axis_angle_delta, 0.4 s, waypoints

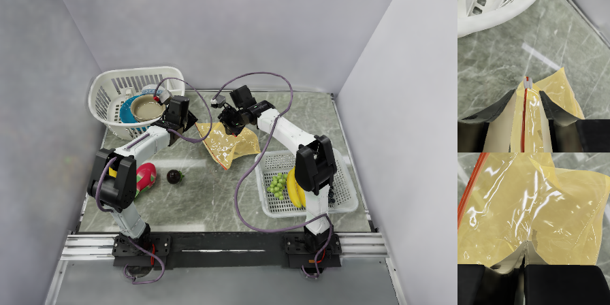R 411 0 148, 33 56 -76, 86 -51 0, 0. L 466 153 159, 82 2 -57, 39 -76 53, 28. Camera -174 12 962, 51 -2 -86, -1 -100 1

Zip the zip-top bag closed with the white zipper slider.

right position: 0.0 0.0 0.0; rotation: 0.54 -0.84 0.00 0.1
left position: 1.3 -0.1 -0.9; rotation: -0.33 -0.15 -0.93 0.4
